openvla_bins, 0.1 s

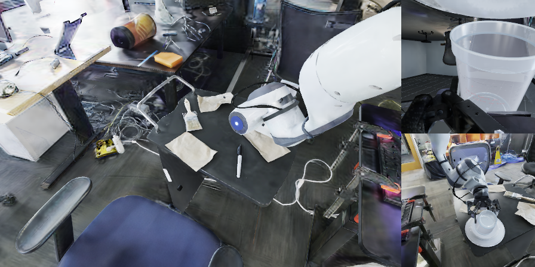R 325 -149 860, 64 -34 68, -75 -43 49, 79. Camera 586, -1 -72 -69

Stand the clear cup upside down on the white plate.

128 133 130 124 127 129 112
